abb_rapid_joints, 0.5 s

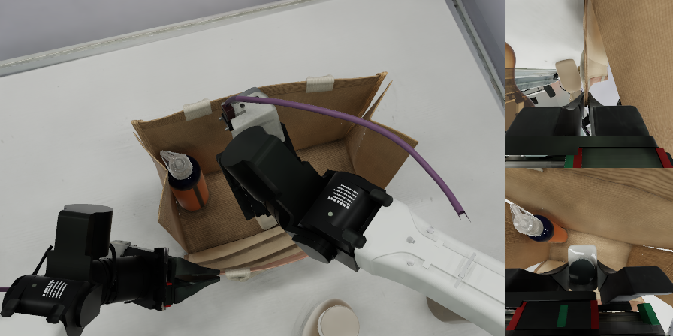R joints 39 101 81 -31 18 17, 376 -57 159, 66 14 -74, 25 -97 4, 46. L joints -22 93 57 -31 42 -96, 263 49 132, 1 -73 -68, 91 -28 31, 4. Camera 163 4 818, 33 -8 -94, -25 -97 -1
T_ROB_R: MoveAbsJ [38.8,100.6,81.3,-30.7,18.3,16.8], vmax, fine, tool0;
T_ROB_R: g_MoveTo 45.8;
T_ROB_L: MoveAbsJ [-21.6,93.4,56.6,-30.8,42.2,-95.8], vmax, fine, tool0;
T_ROB_L: g_MoveTo 3.5;

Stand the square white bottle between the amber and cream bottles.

T_ROB_R: MoveAbsJ [38.2,96.5,88.6,-36.2,11.5,8.3], vmax, fine, tool0;
T_ROB_R: g_MoveTo 0.0;
T_ROB_L: MoveAbsJ [-21.4,95.8,56.4,-30.9,38.2,-97.0], vmax, fine, tool0;
T_ROB_L: g_MoveTo 0.6;
